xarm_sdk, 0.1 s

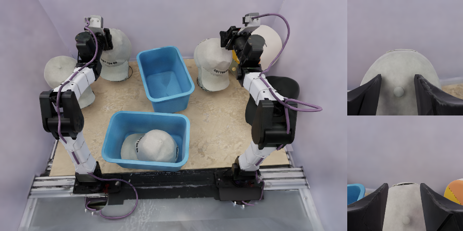R 537 -275 357, 97 21 15, 23 -97 -13, 46. L 608 269 309, 100 -10 2, -9 -99 -10, 46. Camera -171 -28 893, 50 -1 -87, -4 -100 -1
right.set_servo_cartesian([536.7, -275.1, 356.7, -41.8, -78.8, -125.6])
right.set_gripper_position(433)
left.set_servo_cartesian([608.4, 269.0, 308.8, -76.6, -84.4, -108.9])
left.set_gripper_position(432)

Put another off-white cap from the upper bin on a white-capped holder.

right.set_servo_cartesian([536.7, -275.3, 356.7, -41.7, -78.8, -125.8])
right.set_gripper_position(432)
left.set_servo_cartesian([608.2, 267.9, 327.0, -79.5, -84.9, -106.7])
left.set_gripper_position(436)
